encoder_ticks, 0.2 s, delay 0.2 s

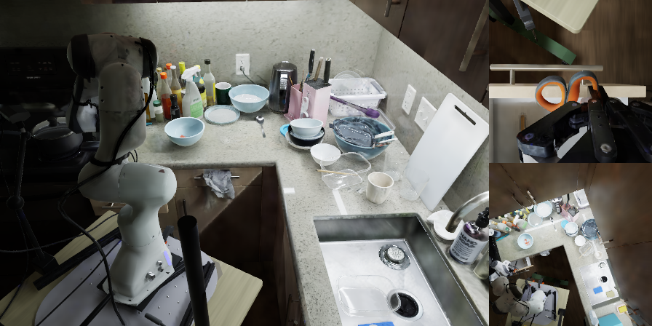R joints 21 21 33 -134 0 134 24, 218 375 20, -34 -13 -93, -49 87 6, 6. Camera -475 -581 919, 71 35 -61, 45 -89 0
2283,2286,2423,521,2051,3578,2320,6

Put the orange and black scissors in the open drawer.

2383,2389,2297,541,1886,3816,2430,0
